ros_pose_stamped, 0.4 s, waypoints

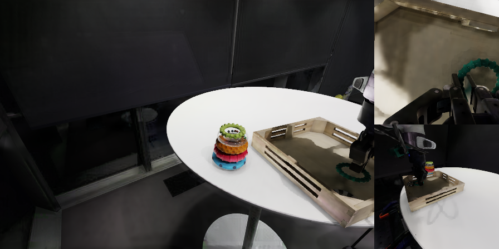R 364 41 45, -3 -1 -100, 0 100 -1, 12. Camera 278 557 360, 77 -42 -48, -50 -86 -4
pose: {position: {x: 0.3638, y: 0.0411, z: 0.0450}, orientation: {x: 0.001, y: -1.000, z: 0.003, w: 0.014}}
gripper: {position: 0.0121}

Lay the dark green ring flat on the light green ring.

pose: {position: {x: 0.4145, y: 0.0879, z: 0.1165}, orientation: {x: 0.002, y: -1.000, z: 0.001, w: 0.002}}
gripper: {position: 0.0000}
